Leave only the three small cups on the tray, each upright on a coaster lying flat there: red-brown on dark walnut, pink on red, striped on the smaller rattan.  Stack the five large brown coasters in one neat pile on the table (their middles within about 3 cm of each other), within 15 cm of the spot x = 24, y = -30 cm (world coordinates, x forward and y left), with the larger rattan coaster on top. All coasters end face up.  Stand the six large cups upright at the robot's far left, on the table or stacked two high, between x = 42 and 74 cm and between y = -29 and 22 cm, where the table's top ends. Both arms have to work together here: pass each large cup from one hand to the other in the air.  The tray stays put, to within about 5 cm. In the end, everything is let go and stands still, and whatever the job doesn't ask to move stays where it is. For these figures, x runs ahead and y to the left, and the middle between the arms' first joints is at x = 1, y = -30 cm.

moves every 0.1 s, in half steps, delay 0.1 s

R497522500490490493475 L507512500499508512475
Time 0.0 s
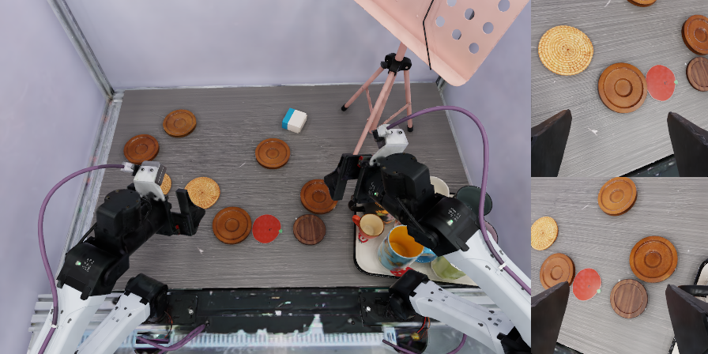C560 R538671353462545581591531526087 L450682340538546580592471473087

R494544501480480486475 L515522503498518520475
R500574514467478477481 L529542504493532534482
R504590525460478469500 L537554507489540543500
R510596534456482466500 L549568508485548548500
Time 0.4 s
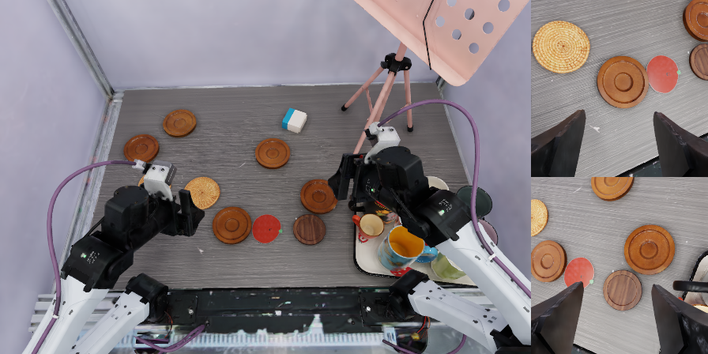C560 R538678355462556573592527527062 L453686340541553574591477466062

R514590542456484466500 L554572507484554553500
R516576546459486468500 L556572508484554553500
R518564547462488470500 L556564508484556550500
R515560545464488472500 L555552512487552545500
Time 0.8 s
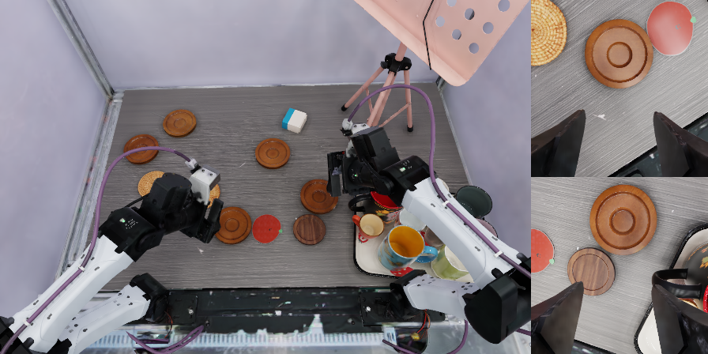C560 R541698361473581552596516525062 L461701339541575551583493444062

R513560544464490474500 L557538516490550537500
R511554540469492478500 L554524517493544530500
R510544537472494480500 L550518516494538525500
R506526533482496487500 L542508517497526518500
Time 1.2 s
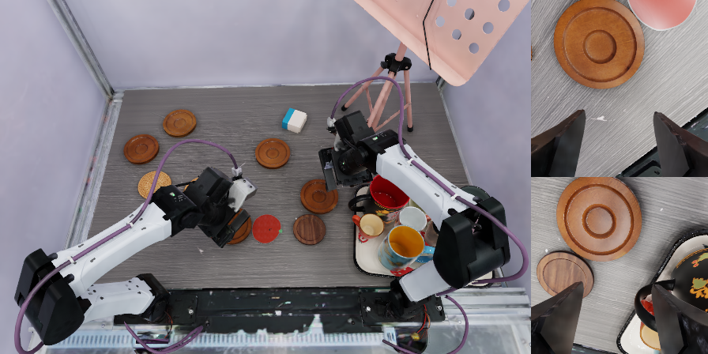C560 R542710368484593533596508526062 L468713339532590530568501427062

R503514534489498492500 L536502516499518512500
R503500524 L522490513504512505500
R504490515 L515482513506508502500
R503486510 L511478513508506499500
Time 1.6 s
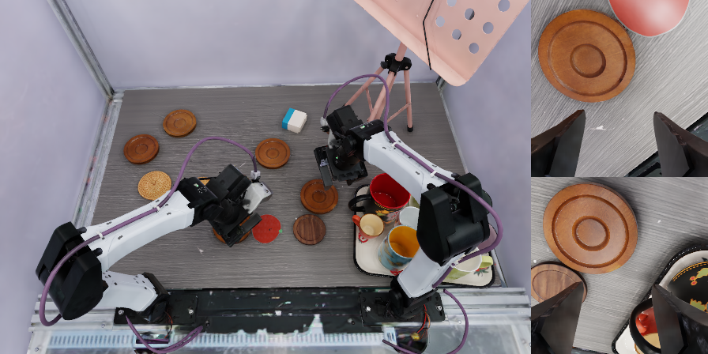C560 R542715372487596526596506527062 L472717340527593523562502421062

R505484506 L509476511508504499500
R504484508 L509478511507504497500
R504484508 L510478510507504497500
R504488508 L509480509506504499500
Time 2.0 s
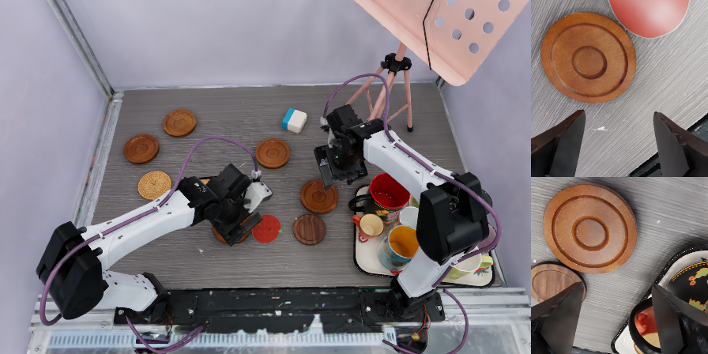C560 R542714372487596526596505527062 L472716340528593524561502421062

R503494502 L503488502
L498496499
L495500497
L497500498
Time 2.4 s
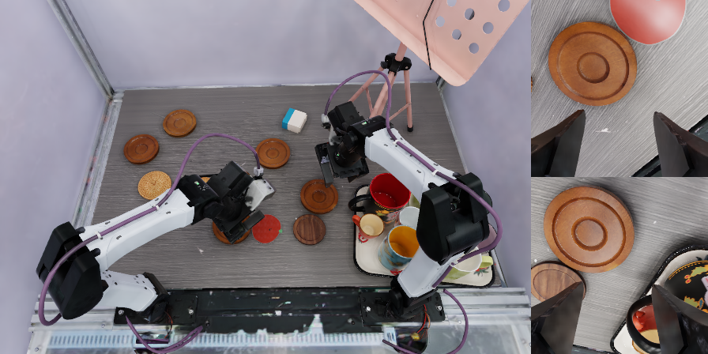C560 R542713373487596526596505527062 L473714341529592526560504420062

L498500499
hold
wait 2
R489516522509500504500 L520512520509500491500
R480530542517502507500 L539524538514500483500
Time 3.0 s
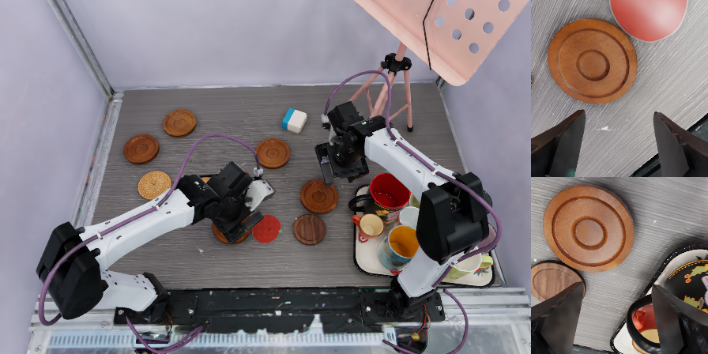C560 R542713373487596526596505527062 L473714341528592526560504420062

R475562546519502508500 L543554543514500483500
R477590535513502507500 L537590538511500488500
R487606511502500501500 L515606520501500498500
R492602497498500499500 L504602508496500502500
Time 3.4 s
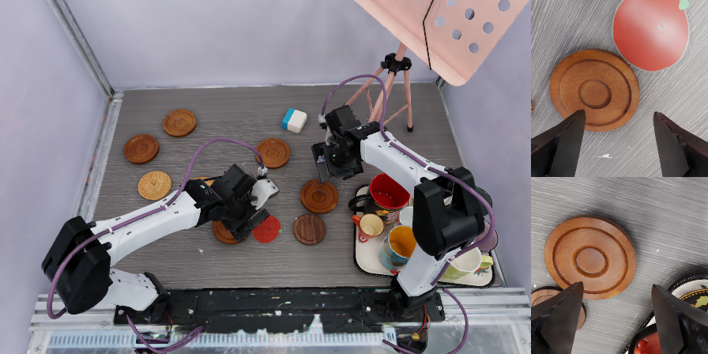C560 R540720378485594531596506527062 L478721345533589530560505420062

R499578484494500498500 L492578497495498504500
R504562473492500497500 L482564487493498507500
R505538479494500498500 L482544487494498505500
R501526481 L487530491495498504500
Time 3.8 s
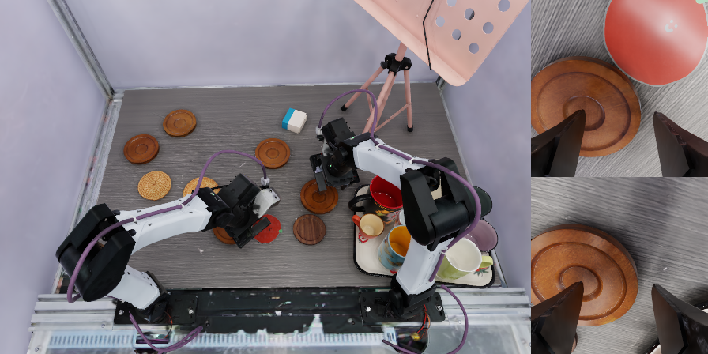C560 R540731377487595527596506527062 L477731345530591527559505420062

R500518486 L490524493
R499516484 L490522493
R499516484 L490522493
R499518484 L487522493
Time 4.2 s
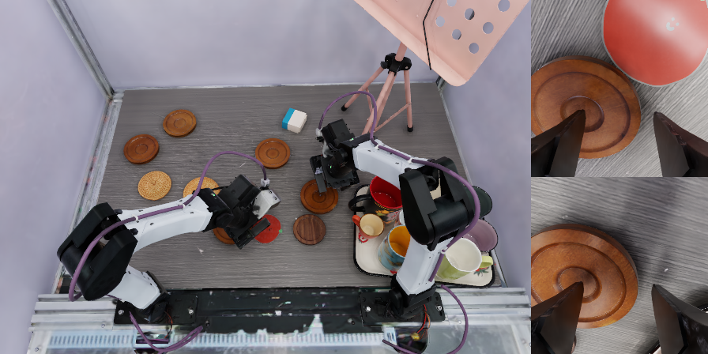C560 R541732377487595527596506527062 L477732345530591527559504420062

R500514486 L490520493
R499508492 L492512497
R498504496 L497506500
R498504496 L497506498
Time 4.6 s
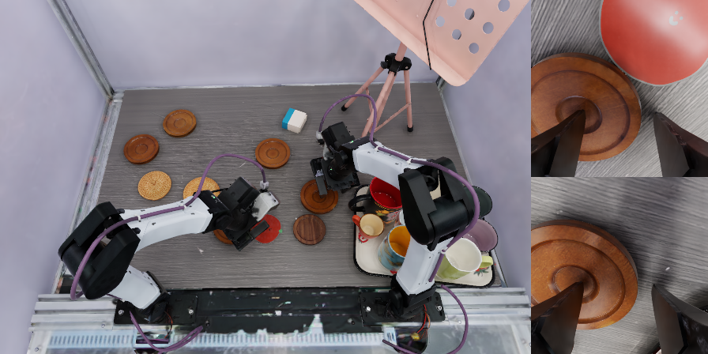C560 R541733375487596526596505527062 L476734344529592527559504420062

R498504496 L495506497
R499504494 L496506495
R499504494 L496506495
R499504494 L496506495
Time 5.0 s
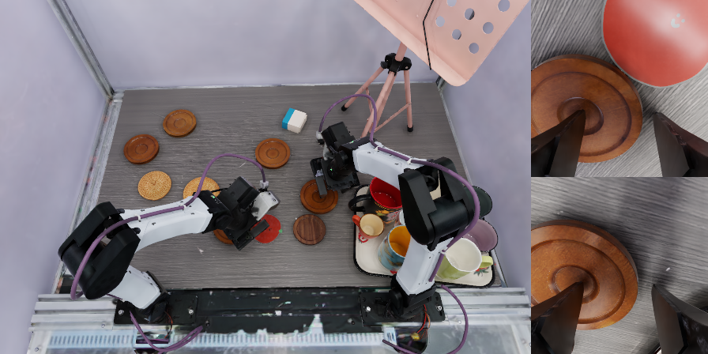C560 R541733376487596527596506527062 L476734344529592527560504420062

R499504494 L495504497
R499504494 L495504497
R499504494 L495504497
R499504494 L495504497
R499504494498500499461 L495504497499500502461
R499504494498500499461 L495504497499500502461
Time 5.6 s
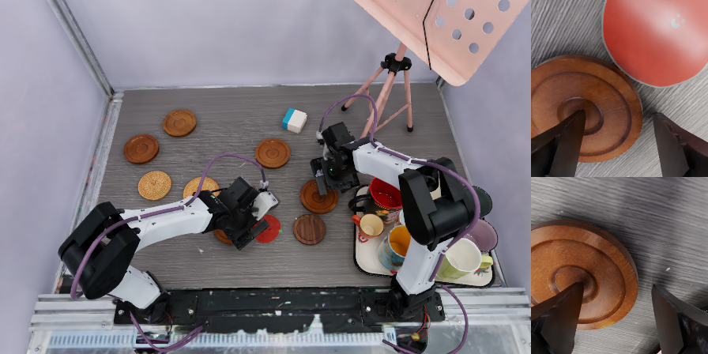C560 R541733375486595527596506527057 L476734345529592528560505420057

R505504496498500496472 L496504492496502502472
R512506494497500493487 L495506487493502503486
R510480493497500493487 L495494487493502503486
R510456493497500493487 L495480487493502503486
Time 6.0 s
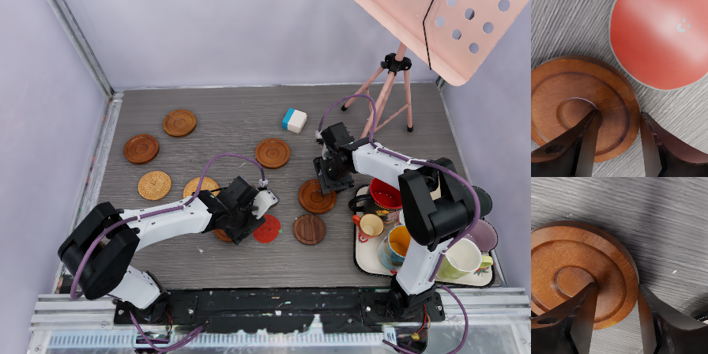C560 R539733376485595527596508527036 L476733346530591529560506420038

R511436491497500493490 L495460487493502503490
R510416493 L495440487493502503490
R500418507 L499430492
R490424520511500505490 L510418503503500495490
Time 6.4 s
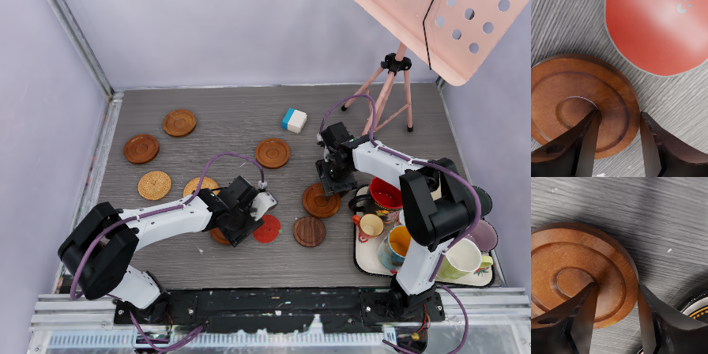C560 R542731372490597521597504526036 L473733343525594523560504420038

R487440525513498507490 L520424517511500488490
R488450523513498507490 L525432523515500486490
R487452525513498507490 L526442526515500486490
R486452527514498508490 L529446525515500486490
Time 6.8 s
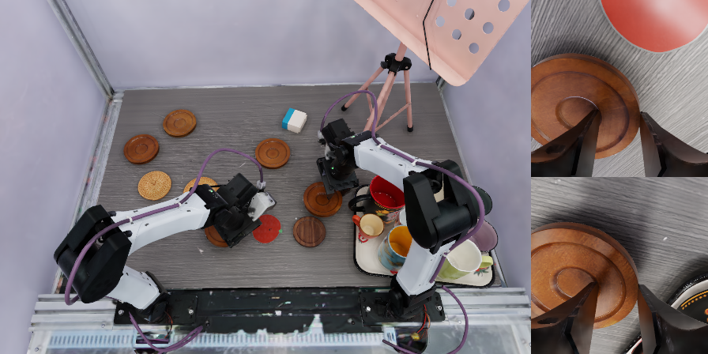C560 R543729371491597520597504526036 L472730340523595520559503420037

R486452527514498508490 L531446529516500484490
R486452527514498508490 L532446530516500484490
R487454525514500508490 L531450529516500484490
R490466517510500507490 L520466520513500489490
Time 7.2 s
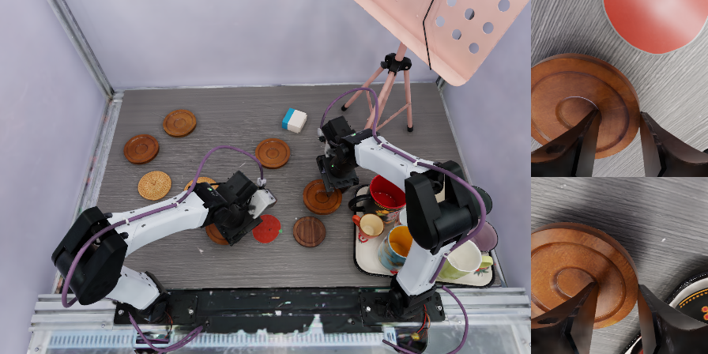C560 R542726373490597523596504526036 L473726342525594523559503420037

R495484507 L509486509505500496490
L502500504
R501508496 L502504504
R500508497 L502504501
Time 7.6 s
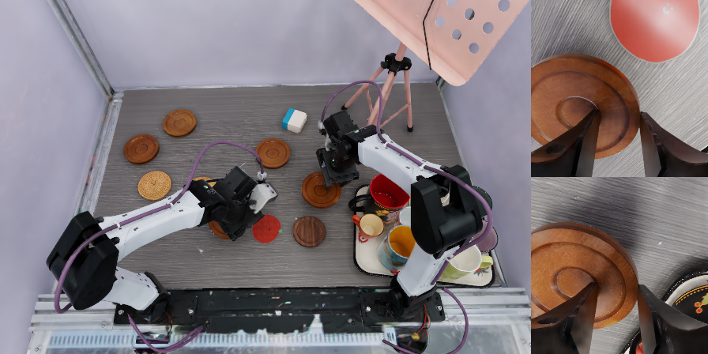C560 R541722375488595527596505526036 L475723344529592526560504420037

R498508499 L502504501
R500508500 L502504501
R500508500 L502504501
R500508500 L502504501
R498508499 L500504500
R498508499
R500506500
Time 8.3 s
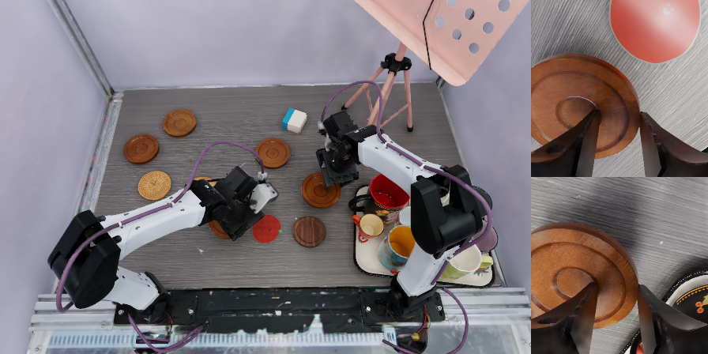C560 R541722375487595527596505526036 L475723344528592526560504420037

R500504500
hold
hold
hold
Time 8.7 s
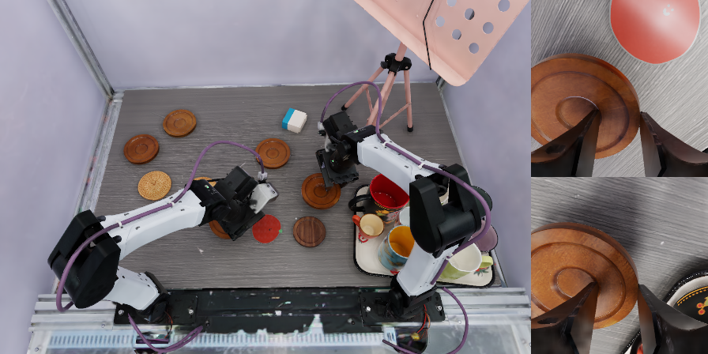C560 R541723375488596526596505526036 L475723344529592526560504420037

R478504507501496498490
R457508511501494498490
R434512520501490498490
R419512523502488501490
R420510526503488502490
R421508527503488500490
